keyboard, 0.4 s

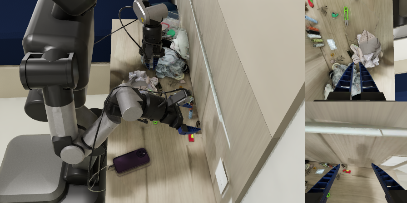R 151 888 657, 82 54 18, 21 1 -98, 102. L -5 1004 1057, -2 99 -17, -99 0 13, 16. Camera 1149, 0 77 64, 100 0 0

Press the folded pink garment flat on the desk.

L> d6 w5 i1
